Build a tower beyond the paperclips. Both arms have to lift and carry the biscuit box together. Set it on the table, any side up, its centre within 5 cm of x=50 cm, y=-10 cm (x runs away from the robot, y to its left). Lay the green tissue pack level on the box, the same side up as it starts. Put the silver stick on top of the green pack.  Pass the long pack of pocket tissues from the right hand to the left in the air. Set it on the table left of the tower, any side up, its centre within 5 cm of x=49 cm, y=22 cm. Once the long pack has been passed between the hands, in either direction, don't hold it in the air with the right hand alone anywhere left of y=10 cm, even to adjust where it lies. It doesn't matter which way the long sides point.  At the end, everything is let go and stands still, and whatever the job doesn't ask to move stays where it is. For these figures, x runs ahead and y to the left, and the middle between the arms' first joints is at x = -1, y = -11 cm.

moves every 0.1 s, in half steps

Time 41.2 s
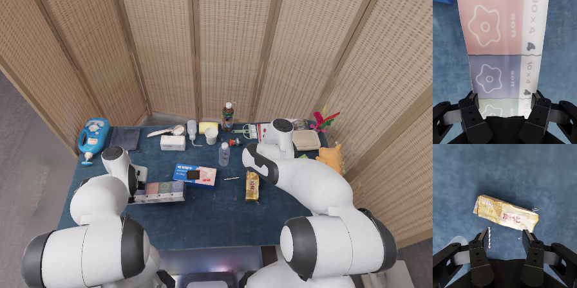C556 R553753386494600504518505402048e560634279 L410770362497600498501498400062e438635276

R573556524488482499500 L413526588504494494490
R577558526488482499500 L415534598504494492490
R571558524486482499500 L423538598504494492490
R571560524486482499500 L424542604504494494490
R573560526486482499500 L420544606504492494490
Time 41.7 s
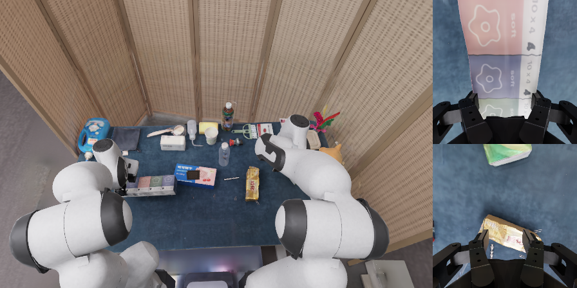C556 R568756393492600504523506403048e559636287 L399774373498600497499497400062e427636289

R567558522486482499500 L425542600506490496490
R569558524486482499500 L421544602506488496490
R571558524486482501500 L417546602506488496490
R565556521486482501500 L419544596506488496490
R571558524484482501500 L421550588504488498490
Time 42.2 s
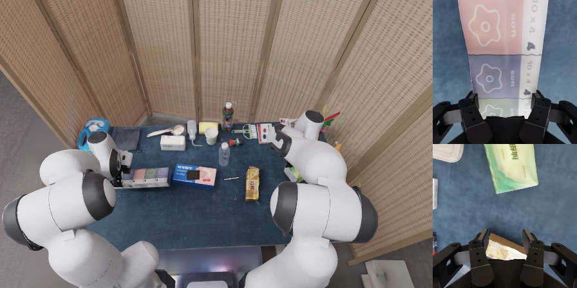C556 R583758399492600504529506404048e558638298 L391779385499600498498498400062e415640301

R573558526484482501500 L426556578504488498490
R567558524486482501500 L432556569504488498490
R569560526486482501500 L445560555504488500490
R571562526486482503500 L454564546504488500490
R565560525486482503500 L460562536506488500490
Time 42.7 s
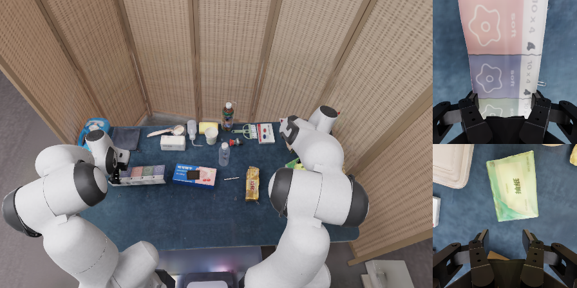C556 R598760406491600502534505406048e559643308 L386787391501600497499497400062e407646309

R567560528486482503500 L464558532506488502490
R569562530486480503500 L464552528506488502490
R561562529488482505500 L464544528506488502490
R562564531488482505500 L464536528506488502490
R564564533488482505500 L462530528506490502490
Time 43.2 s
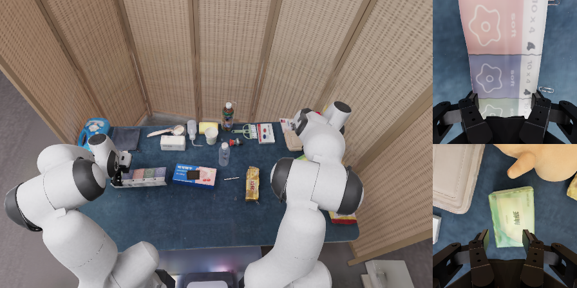C556 R612762411491600500539504408048e562649318 L386793392501600498499498400062e404649313

R558564531488482507500 L463526526506490504490
R560564533488482507500 L463524526504490504523
R564566535488480507500 L465522524504488502523
R554564533488482507500 L465522524504488502523
R547564528488484507500 L465522522504488502516
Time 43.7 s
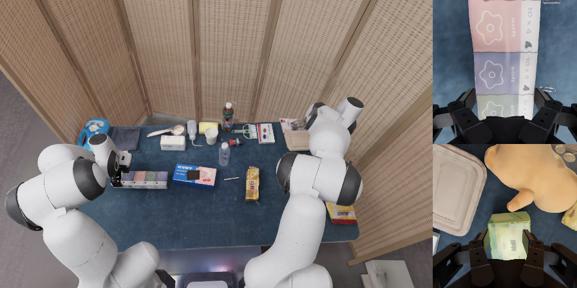C556 R629764418490600498545502411048e570658327 L385794393501600498499498400083e404650314

R537564526490484507500 L465522522504488502500
R517560517490486505500 L469520518504490502500
R499556510492488506500 L479516513502494500500
R486552501492490508500 L491486510
R478548497492490508500 L500456506
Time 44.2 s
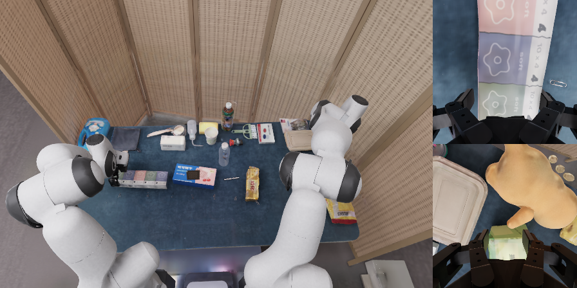C556 R635766422491600497547502412048e573664332 L381796395500600499504499400085e402652316

R478546493492490508500 L504422502
R480548493492490508500 L506396494
R484544493492492506500 L511384487
R492534498494494504500 L511398481
R498518500 L513408475
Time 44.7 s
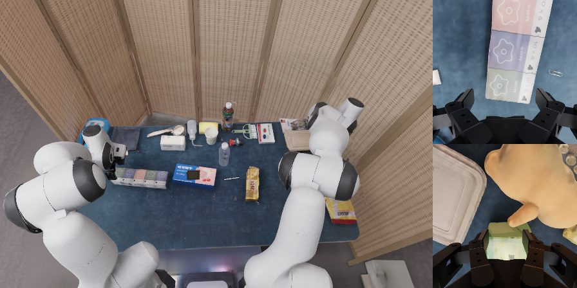C556 R632772421488599492550500414048e574667334 L379784399498600500505500400085e405648312

L515424473
R502490502 L518434471498504494500
R500486500 L518442471498504494500
R498490498 L518446471498504494500
R496494496 L518450471498504494500
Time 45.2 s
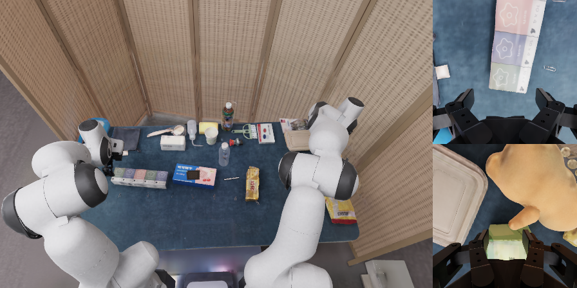C556 R633772422488599492551500414048e574668335 L379776399497600501505501400085e408645308

R494498494 L520452471498504494500
R494498494 L520460471498504494500
R494498494 L520462471498504494500
R494498494 L520460471498504494500
R494498494 L520460471498504494500
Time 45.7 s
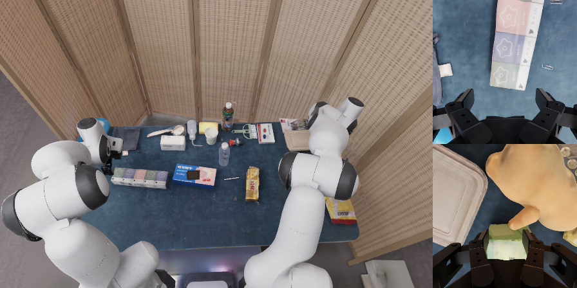C556 R633772421488599492551500414048e574668335 L379773399497600501506501400085e409644306

R494498494 L520464471498504494500
R496498494 L520468471498504494500
R498498496 L520472471498506494500
L520474471498506494500
L515476475498504496500
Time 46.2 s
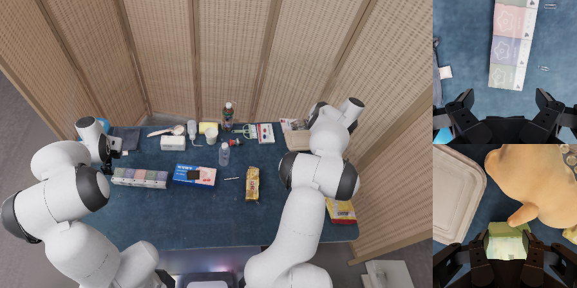C556 R632771420487599492551500414048e574667334 L380771397499600500504500400085e411642304

L511480479
R502502502 L507486486
R502502502 L502494494
R502502502
R502502502 L500504504
